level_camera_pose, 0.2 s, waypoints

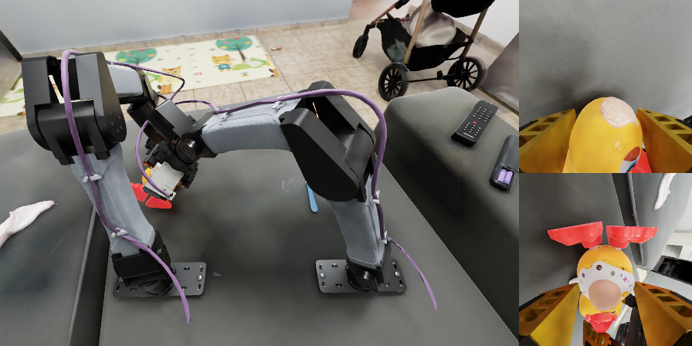R -244 485 342, -64 76 9, -73 -65 21, 66. L -242 535 435, 32 94 -12, 94 -33 -6, 76. Camera 570, 1 81 58, 100 -1 0
R439621335436576509427435521066 L440634359532594488594467494076

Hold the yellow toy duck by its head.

R439621335436577510426436521088 L440634359533593487594466494067
